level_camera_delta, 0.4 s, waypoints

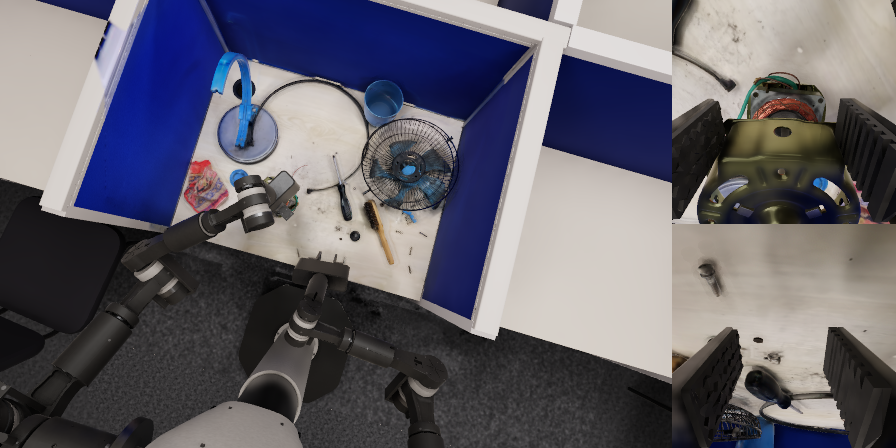R -21 1165 6, 13 89 43, -98 6 17, 41. L -143 1056 147, 11 99 -2, -72 7 -69, 55. Camera 1228, 0 100 9, 100 0 0

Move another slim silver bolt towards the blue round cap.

R610497484497556498501 L499507501500500501480
